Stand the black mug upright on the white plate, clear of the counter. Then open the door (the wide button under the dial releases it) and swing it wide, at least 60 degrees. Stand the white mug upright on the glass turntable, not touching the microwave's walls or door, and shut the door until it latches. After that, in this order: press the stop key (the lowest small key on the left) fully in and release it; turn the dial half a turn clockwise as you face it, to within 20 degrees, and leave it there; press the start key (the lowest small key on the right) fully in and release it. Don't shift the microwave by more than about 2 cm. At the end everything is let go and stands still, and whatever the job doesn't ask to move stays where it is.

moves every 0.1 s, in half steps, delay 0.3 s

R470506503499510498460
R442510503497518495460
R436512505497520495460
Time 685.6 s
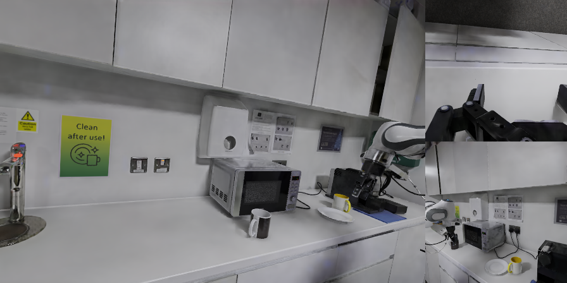C506 R663565461473596498419476446088e722502349

R422516508497524493465
R415518511497528493475
R405518513495532494484
R428512511496524495493
R424510513496526495500
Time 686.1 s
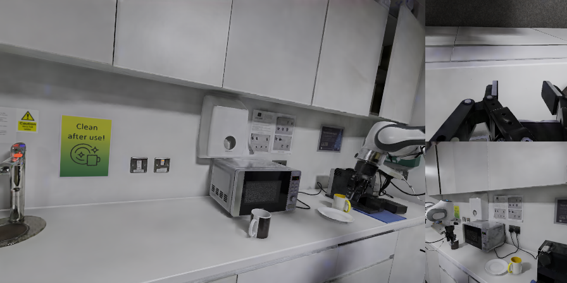C506 R653567461476597500413479456047e719500351

R419508515496528495500
R404506516495532494500
R421504515496524495500
R416506514496524495500
R413506516496528495500
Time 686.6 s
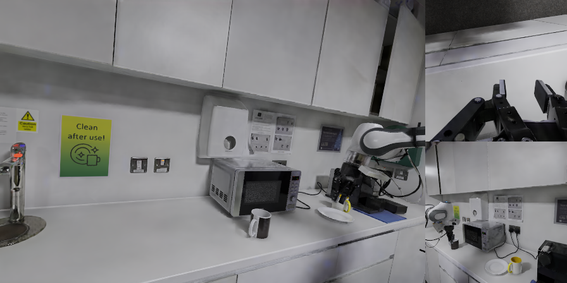C506 R639571461480598502406482471040e713495356

R399508516495532494500
R418506514496524495500
R416508514496524495500
R412508519494528496500
R401510519493532494500
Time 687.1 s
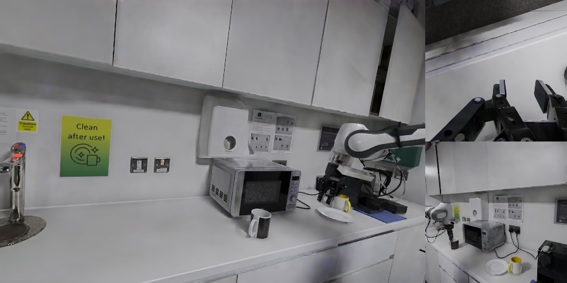C506 R625573462485599504402486486040e705491363

R420506517496526495500
R419508520495526494500
R416508523495530494500
R406510526496532491500
R426508526497524493500
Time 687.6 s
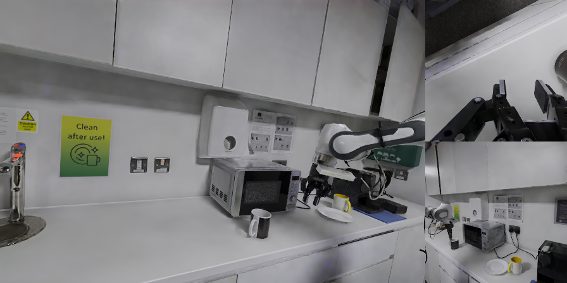C506 R611576462488599503401488501040e697488372

R422510527497526493500
R418510527498528492500
R407510528498532490500
R422508523497524493500
R427508523497522493500
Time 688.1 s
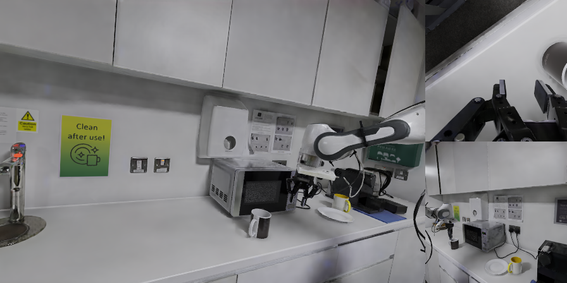C506 R597578463493600502402493517040e689486382

R438506522497522493500
R443504520497520493500
R449502515495518494500
R458500513495516494500
R468498512497514493500
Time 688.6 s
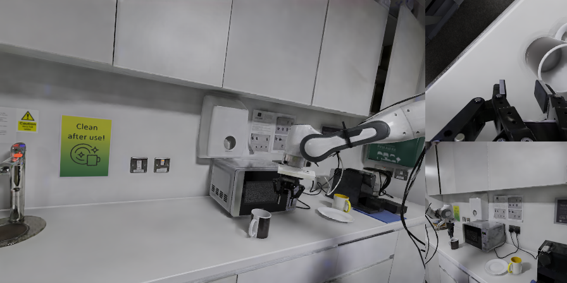C506 R584581464496600503405495530040e682486393

R474496510497512493500
R477496508497510493500
R479494507497510493500
R480496505497508495500
R480496505497508495500
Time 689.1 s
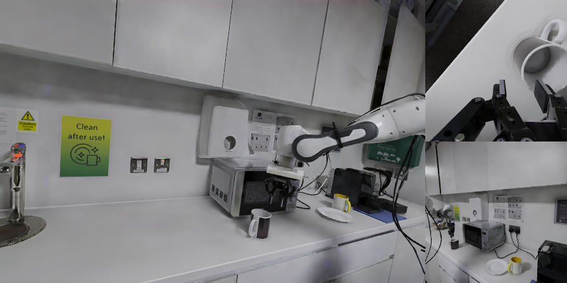C506 R578582465497600501407497537040e678488399

R486496504497506495500
R490494502497506495500
R495494503497504495500
R498492501499504494500
R498492501499502494500
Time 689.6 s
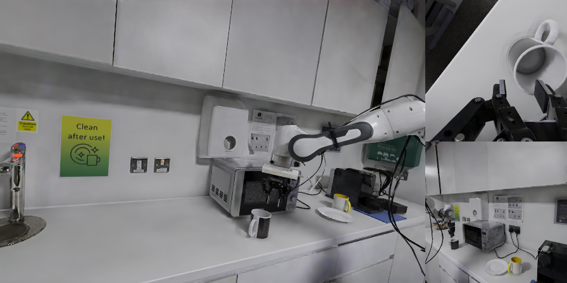C506 R575582466498600501408497540040e676488402

R500492500499502494500
R498494501
hold
hold
hold
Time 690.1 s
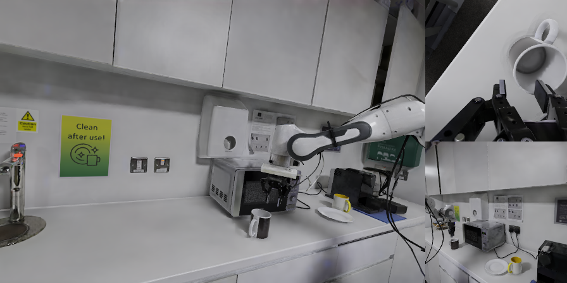C506 R575581466500600501409500541040e675489403

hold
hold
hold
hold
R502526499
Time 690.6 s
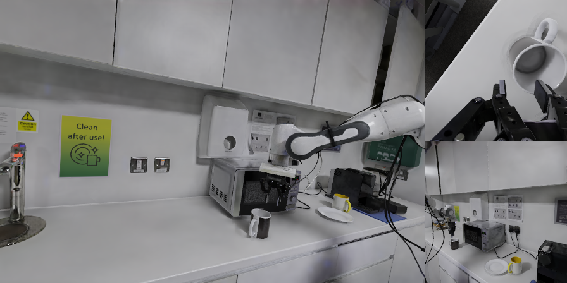C506 R575582466501600500409501541040e674489405

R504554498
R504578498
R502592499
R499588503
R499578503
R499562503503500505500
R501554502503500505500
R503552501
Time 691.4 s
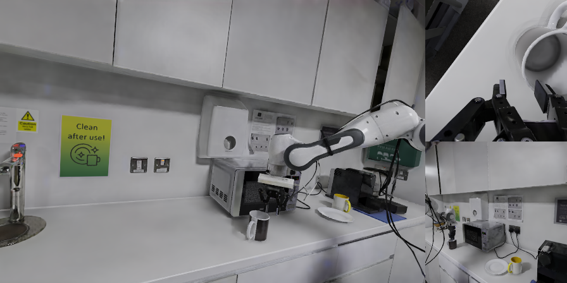C506 R575594466503600499409503541040e672490408

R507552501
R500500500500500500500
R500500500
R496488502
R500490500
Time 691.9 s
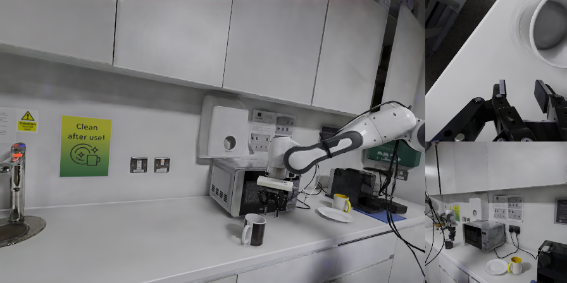C506 R575596466502600499409503541040e672491409

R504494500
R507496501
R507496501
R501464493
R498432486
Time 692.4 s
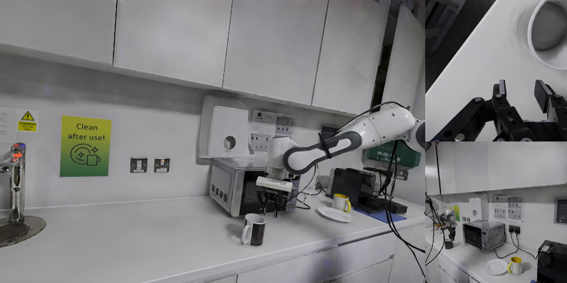C506 R574595466501600499409502540040e672491409

R482434460
R468448436502502504500
R459470416
R464512422
R472542436
R487566462
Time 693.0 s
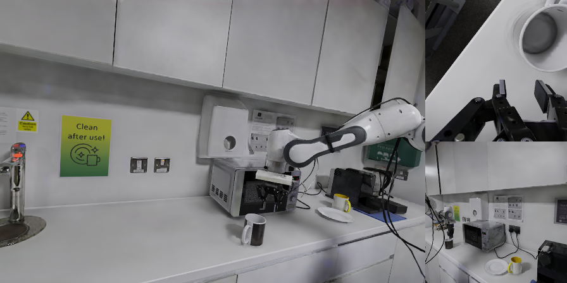C506 R569587459501600501409501540040e672490406

R492582484
R493578499
R495568503501502506500
R493546503503502505500
R495526504503500505500
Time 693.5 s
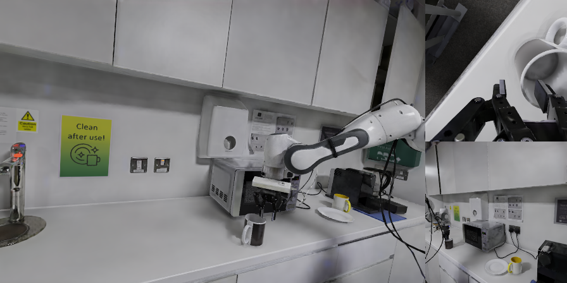C506 R567595451503600500409503541040e670491406

R495514504503500505460
R495510503503500505460
R495510503503500505464
R495510504503500505473
R499510503503500505482
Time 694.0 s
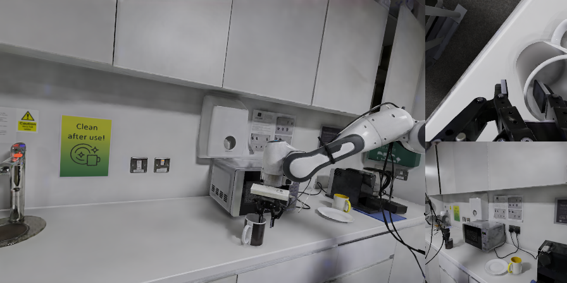C506 R567599451503600499409503542027e669492408

R503508501502500504491
R504508500501500502493
R506508499500500500493
R506508499500500500493
R506508499
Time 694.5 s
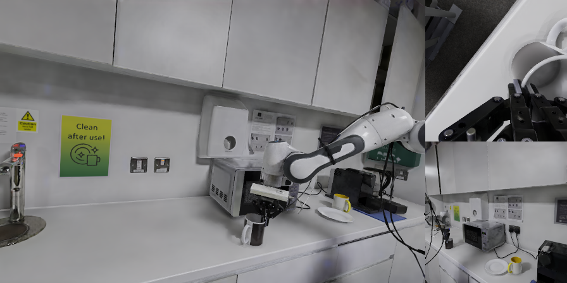C506 R565600452500600500409500541007e669492408

R506508499
R506508499
R508508498
R508494498
R508482498
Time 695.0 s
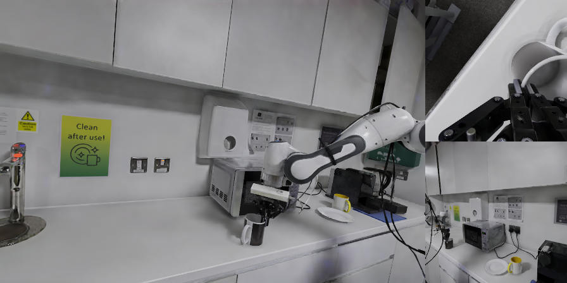C506 R565599452499600501409499542007e669491407

R508460498
R508438498
R507438497
R504440494
R499450494
R497458495
R497464493
R497464493
R496466495
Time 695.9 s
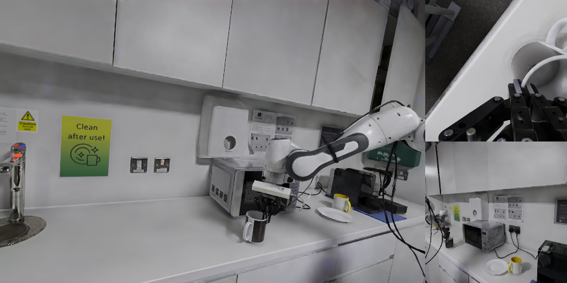C506 R566596452500600502409499542007e671490406

R497474497
R497486499
hold
R500506500
R500506500
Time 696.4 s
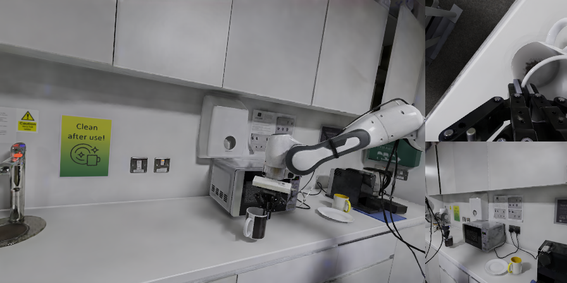C506 R566591451500600501409499542007e671490405

R500506500
R500506500
R500506500
R500506500
R500506500
R498506501
R498504501
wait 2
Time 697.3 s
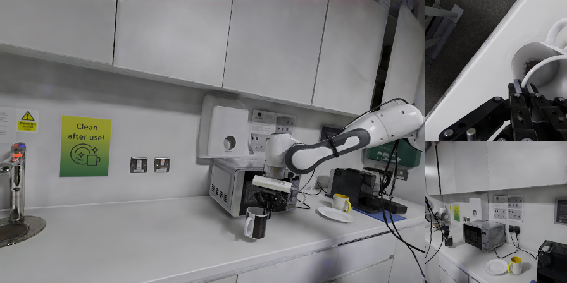C506 R566592451500600500409500541007e671490405

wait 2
R524498518500504500493
R550498532500508500493
R559498537500508500493
R577494542503510501493
R586490542503512501493
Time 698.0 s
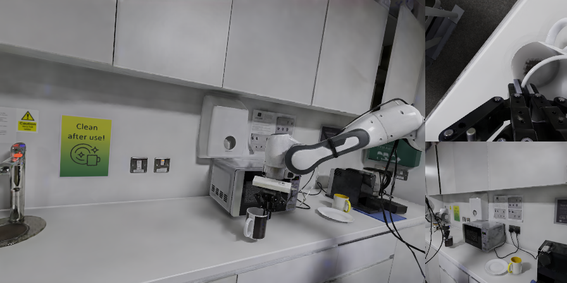C506 R567592453500600499410501543007e672490405

R594490545505512502493
R578490535505510502493
R580492536505510502493
R581492537505510502493
R588494543505512502493
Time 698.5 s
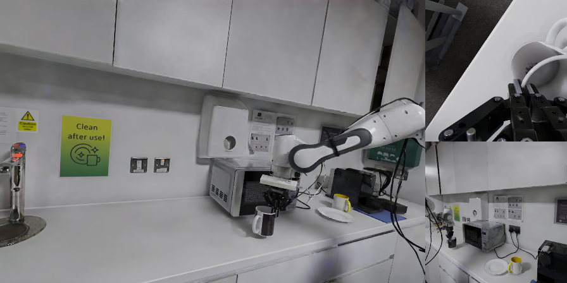C506 R580592462501600498413502549007e676488402

R577494537503510503493
R577494537504510505493
R579494538504512505493
R588494543505512502493
R576494535505510502493
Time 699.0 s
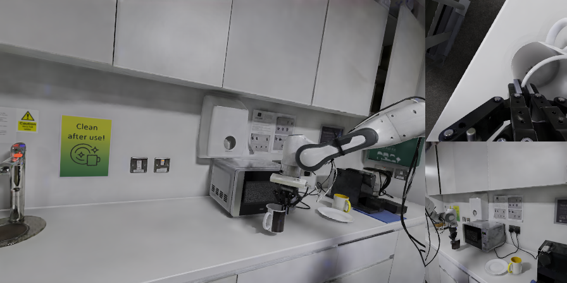C506 R593592469501600498416502555007e680487398

R577494537505510502493
R578494539505512502493
R586496544505512502493
R571496535503510503493
R574496536503510503493
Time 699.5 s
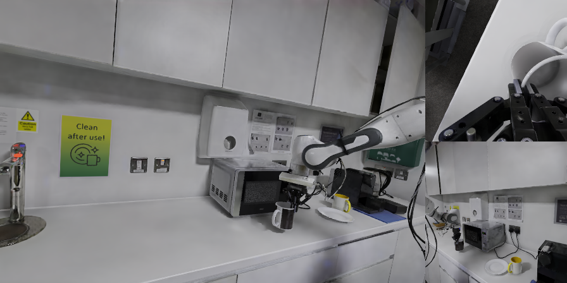C506 R607591477501600498420502561007e684486395

R577496537505512502493
R584496543505514502493
R571496535505510502493
R574496536505510502493
R578496539504512500493
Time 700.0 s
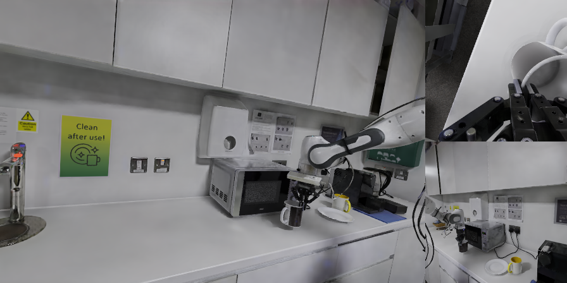C506 R620591485501600498425502567007e686486394

R586496544504514500493
R572496537504510500493
R575496538504510500493
R578496541506512499493
R587496546505514497493
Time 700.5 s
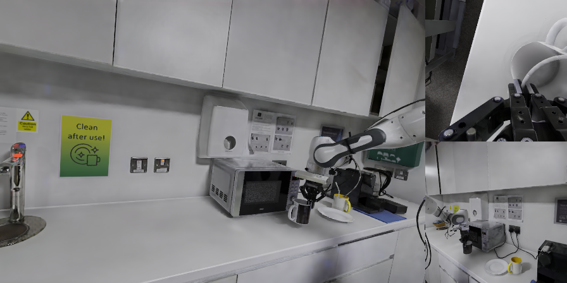C506 R633591493500600498431501572007e688486394

R575496538505510497493
R577498542505510497493
R580498544505510496493
R587498550505512496493
R574500545505510496493
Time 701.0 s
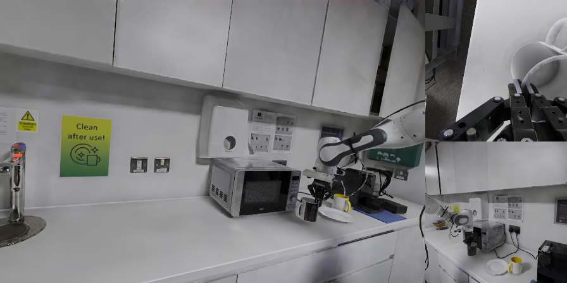C506 R646591499499600498437501578007e689486395

R574500550505510496493
R574500556505512496493
R582500563503512497493
R571500558503510497493
R573500559502510495493
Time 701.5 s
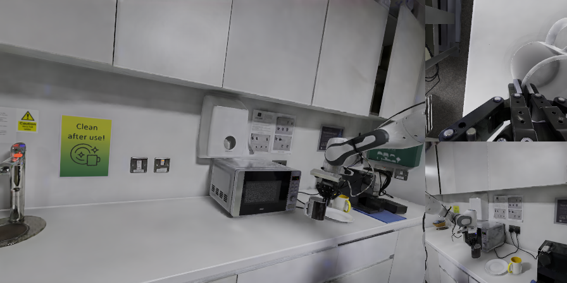C506 R659590505499600499444500583007e691486397

R576502560502512495493
R582500563502512495493
R570500556502510495493
R575500558502510495493
R578500559500512496493
